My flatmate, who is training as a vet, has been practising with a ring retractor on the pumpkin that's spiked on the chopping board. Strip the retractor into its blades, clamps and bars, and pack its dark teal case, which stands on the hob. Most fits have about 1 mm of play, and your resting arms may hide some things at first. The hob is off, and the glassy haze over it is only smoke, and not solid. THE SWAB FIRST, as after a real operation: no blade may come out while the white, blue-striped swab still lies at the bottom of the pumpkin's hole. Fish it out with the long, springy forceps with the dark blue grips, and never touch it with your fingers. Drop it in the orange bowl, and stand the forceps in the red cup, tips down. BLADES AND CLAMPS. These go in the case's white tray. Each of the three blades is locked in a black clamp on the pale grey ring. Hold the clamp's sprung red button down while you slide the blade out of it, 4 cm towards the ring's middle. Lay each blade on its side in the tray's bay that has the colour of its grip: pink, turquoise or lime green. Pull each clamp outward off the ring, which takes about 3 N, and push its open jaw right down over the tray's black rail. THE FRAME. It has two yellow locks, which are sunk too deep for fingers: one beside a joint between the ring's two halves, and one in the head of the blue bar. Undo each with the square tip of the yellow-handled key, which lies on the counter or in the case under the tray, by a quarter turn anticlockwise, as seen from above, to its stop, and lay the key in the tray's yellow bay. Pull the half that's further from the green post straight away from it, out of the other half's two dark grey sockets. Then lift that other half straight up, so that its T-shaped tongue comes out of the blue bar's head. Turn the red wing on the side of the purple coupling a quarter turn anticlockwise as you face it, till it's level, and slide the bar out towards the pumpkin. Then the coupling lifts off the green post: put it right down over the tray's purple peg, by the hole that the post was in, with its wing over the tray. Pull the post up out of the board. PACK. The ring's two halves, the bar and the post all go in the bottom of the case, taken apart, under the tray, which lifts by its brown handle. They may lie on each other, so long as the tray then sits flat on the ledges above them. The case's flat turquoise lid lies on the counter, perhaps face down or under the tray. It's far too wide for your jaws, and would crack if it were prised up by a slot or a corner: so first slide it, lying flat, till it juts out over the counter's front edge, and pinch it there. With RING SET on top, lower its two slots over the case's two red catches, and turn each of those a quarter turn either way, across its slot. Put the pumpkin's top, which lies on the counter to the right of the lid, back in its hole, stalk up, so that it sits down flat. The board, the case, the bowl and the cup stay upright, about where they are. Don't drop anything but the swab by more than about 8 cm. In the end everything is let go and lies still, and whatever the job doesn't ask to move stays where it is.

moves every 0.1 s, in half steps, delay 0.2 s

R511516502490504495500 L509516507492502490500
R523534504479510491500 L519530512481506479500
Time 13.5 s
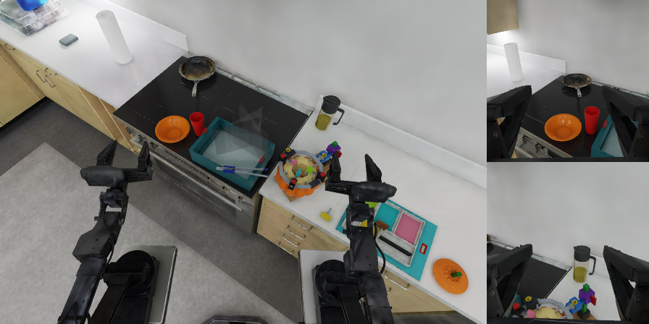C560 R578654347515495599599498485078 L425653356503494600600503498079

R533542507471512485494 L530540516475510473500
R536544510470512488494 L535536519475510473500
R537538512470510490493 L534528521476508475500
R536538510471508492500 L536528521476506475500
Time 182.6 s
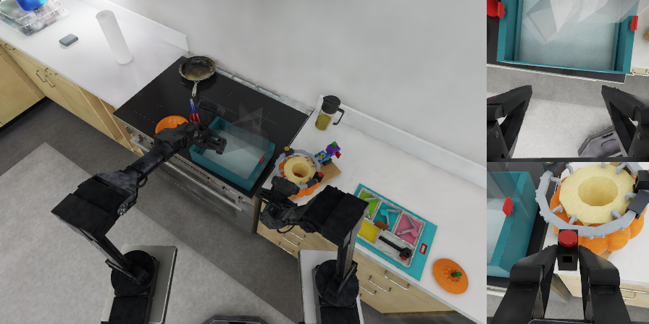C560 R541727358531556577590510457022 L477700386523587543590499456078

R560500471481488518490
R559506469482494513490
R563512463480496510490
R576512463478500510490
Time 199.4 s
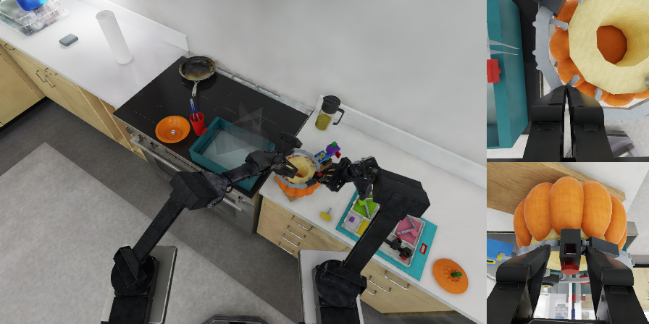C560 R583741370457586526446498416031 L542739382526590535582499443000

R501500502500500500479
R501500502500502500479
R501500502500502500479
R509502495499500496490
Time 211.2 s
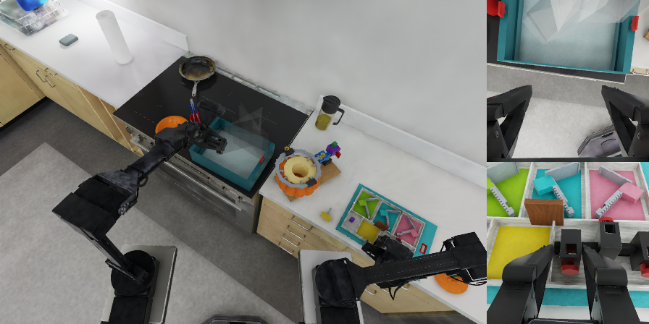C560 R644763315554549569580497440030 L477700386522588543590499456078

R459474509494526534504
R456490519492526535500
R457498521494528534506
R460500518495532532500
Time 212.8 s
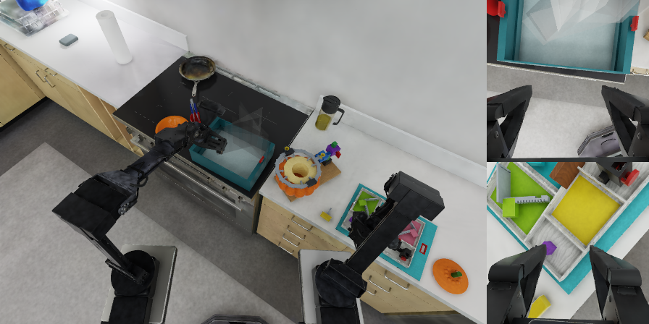C560 R622758324548581532505535406047 L477700386522588543590499456078

R480498520513542517506
R480498520515542516506
R480498520515542516506
R478500521515540516500
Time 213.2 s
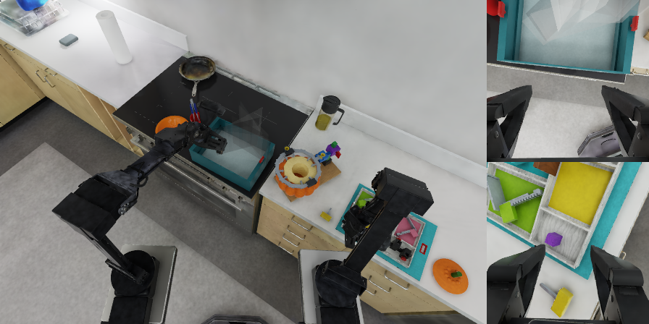C560 R616758325546585525473540413050 L477700386522588543590499456078

R480500520515540516500
R480498520515540516500
R480498520515542516500
R480498520515542516500
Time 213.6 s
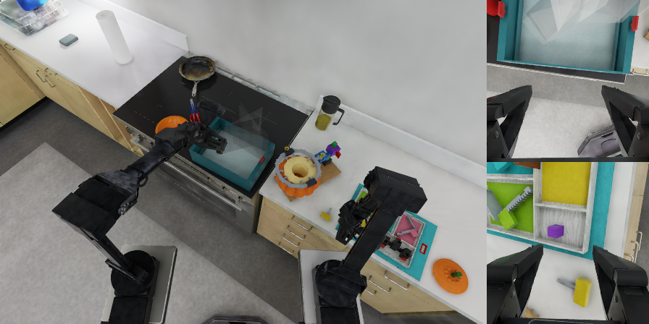C560 R612759327543588521448543426054 L477700386522588543590499456078

R480498520516542515505
R480498520517542517505
R480498520515540518505
R481500518515540518500
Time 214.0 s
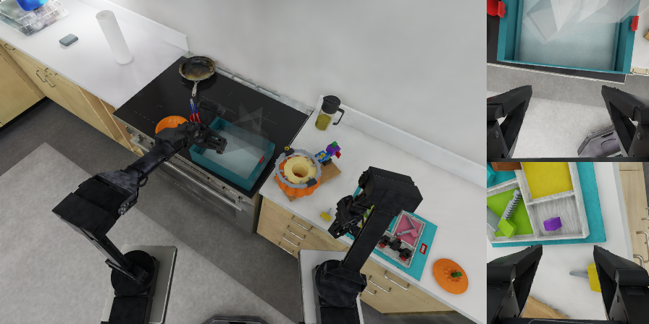C560 R608759329540590518427543447057 L477700386522588543590499456078

R480500520515540518500
R480500520515540516500
R481498522515540516500
R480498520515540518500
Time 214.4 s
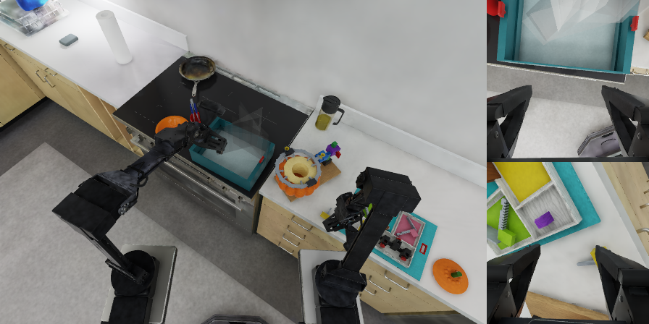C560 R605760330535592516414539468060 L477700386522588543590499456078

R480498520515540518500
R480498520515540518500
R480498520514540520506
R480498520514540520506
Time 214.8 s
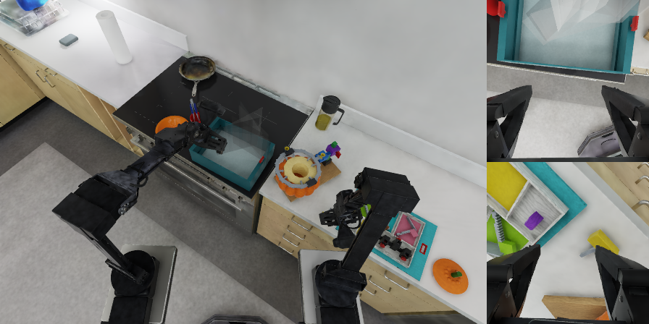C560 R600760332529594516405530497060 L477700386522588543590499456078

R480498520514542520505
R482498520513542518500
R481498522513542518500
R479498523513540518500
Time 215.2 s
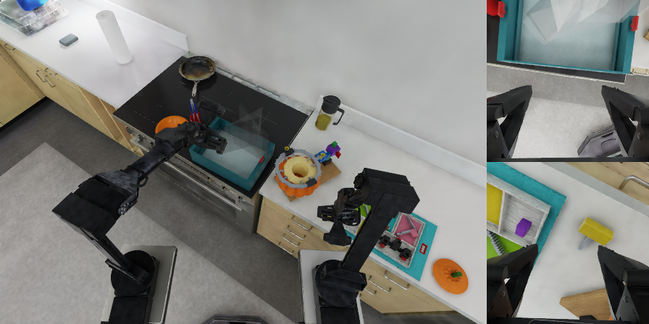C560 R597760334523596516404520520065 L477700386522588543590499456078

R479500523514540520500
R479506523514540520500
R486512520509528514500
R492518512505512509500
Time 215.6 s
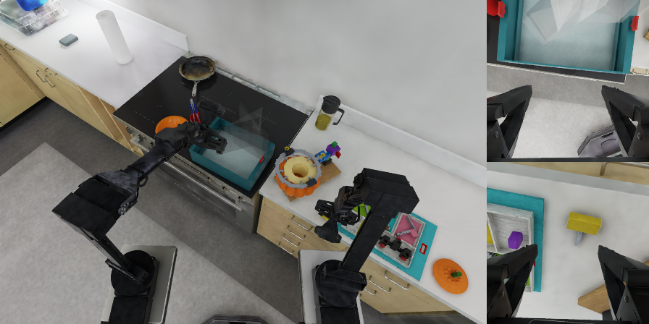C560 R592761337516597518413506549066 L477700386522588543590499456078

R493520509504504505500
R495518508
R495518508501498502500
R497518508501500502500
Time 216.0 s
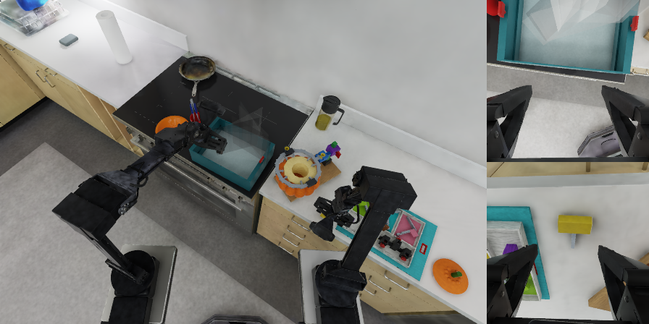C560 R591763338514597520419500559066 L477700386522588543590499456078

R497516508
R497510508
R496504506
R498502505
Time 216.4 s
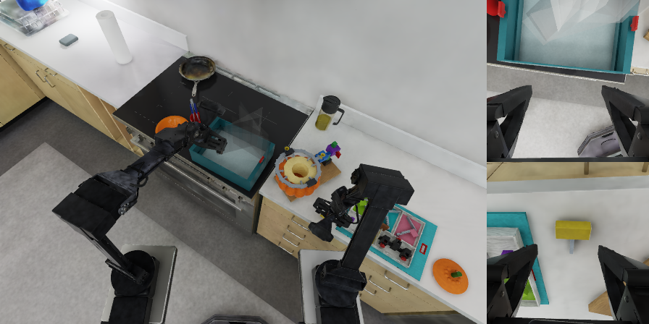C560 R591766338513597520419499559066 L477700386522588543590499456078

R498502505
R498502505
R498502505
hold
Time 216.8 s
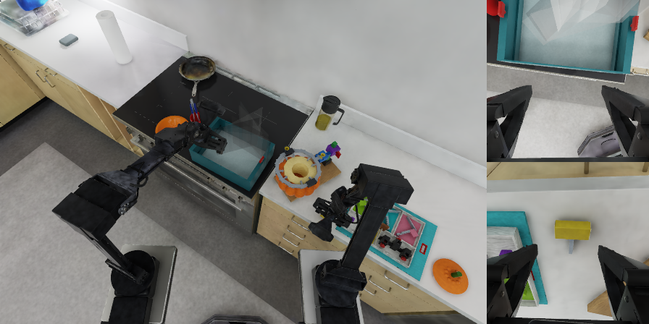C560 R591766339513597520419499559066 L477700386522588543590499456078

hold
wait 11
R497512497501502502500
R492524495501504502500
R492528497500502500500
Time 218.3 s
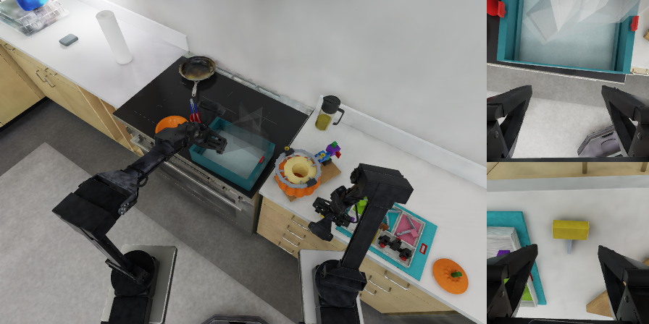C560 R590767339513597520420498559066 L477700386522588543590499456078

R496524500499498498493
R499520503499498498493
R501518504
R501516504
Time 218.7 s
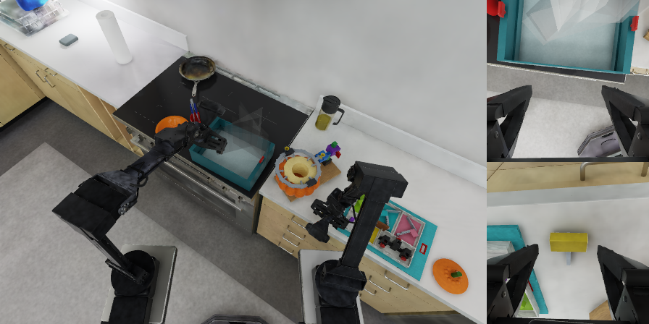C560 R589771339513597520421498561064 L477700386522588543590499456078

R501516504
R501516504
R503510501
R503504501
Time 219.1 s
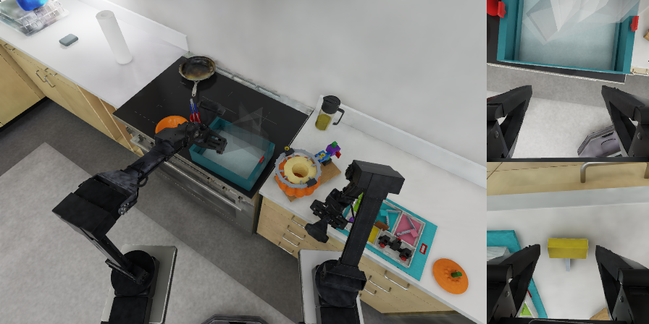C560 R589774339513597520421498561060 L477700386522588543590499456078

hold
hold
hold
hold
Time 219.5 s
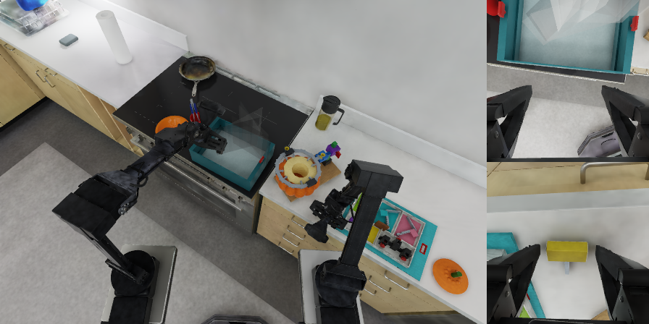C560 R589775340513597520421498561060 L477700386522588543590499456078

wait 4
R500500500500500500460
R500500500500500500460
R500500500500500500460
R500500500500500500460
R500500500500500500460
